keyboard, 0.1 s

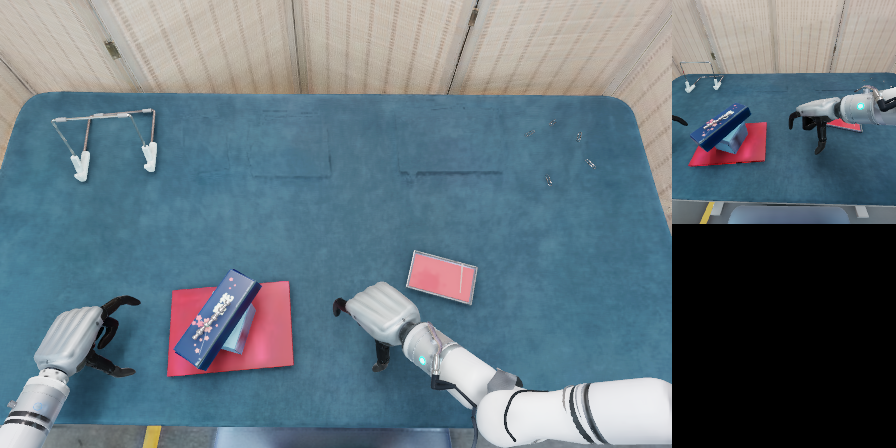R 40 790 122, -46 78 -43, -58 11 81, 104, tips -23 69 135, -35 161 135, -34 87 88, -48 86 75, -63 84 62. L -351 811 129, 69 72 7, -6 -4 100, 105, tips 13 72 134, 26 168 135, 35 91 91, 42 91 65, 60 93 55. Camera 863, 1 92 39, 100 -1 0

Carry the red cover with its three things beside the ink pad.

R> a6 f2 s1 q1 L> d1 f1
